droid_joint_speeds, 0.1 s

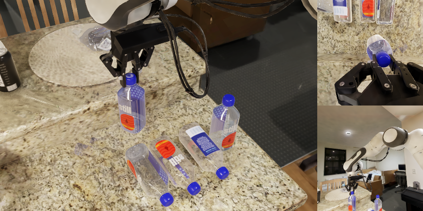R joints 15 24 -4 -100 3 125 11, 642 137 215, -1 0 -100, 0 100 0, 31. Camera 23 421 741, 64 -38 -67, -51 -86 0

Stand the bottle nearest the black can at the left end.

[0.14, -0.16, 0.04, -0.13, -0.03, -0.01, 0.18, 1.00]
